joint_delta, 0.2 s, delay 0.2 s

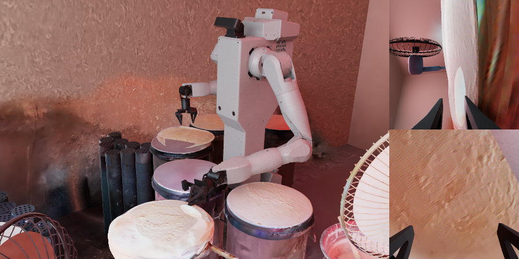R joints 57 -14 -43 132 38 16 89, 94 -454 90, 4 18 -98, 100 -7 3, 89. L joints -6 27 -17 -94 -59 38 -3, 604 344 60, 92 36 -17, -16 -5 -99, 23. Camera 1369 1487 888, -53 -77 -34, -82 57 0

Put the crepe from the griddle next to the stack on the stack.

R463552522477551562450500 L495498515472486503570505
